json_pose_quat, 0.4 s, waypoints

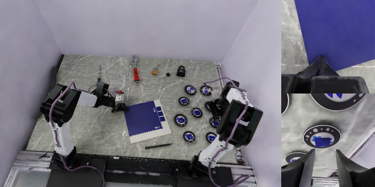R 276 -455 48, 7 -4 -100, 32 -95 6, 38. L 319 61 20, 2 -92 -40, -100 -2 0, 0. Camera -133 -42 920, 53 3 -85, 6 -100 1
{"right": {"position": [0.276, -0.455, 0.048], "rotation": [0.025, 0.986, 0.163, 0.033], "gripper": 0.038}, "left": {"position": [0.319, 0.061, 0.020], "rotation": [0.383, 0.596, -0.586, 0.394], "gripper": 0.000}}

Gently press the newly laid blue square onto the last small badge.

{"right": {"position": [0.274, -0.454, 0.043], "rotation": [0.020, 0.986, 0.164, 0.024], "gripper": 0.000}, "left": {"position": [0.313, 0.074, -0.001], "rotation": [0.367, 0.635, -0.577, 0.360]}}
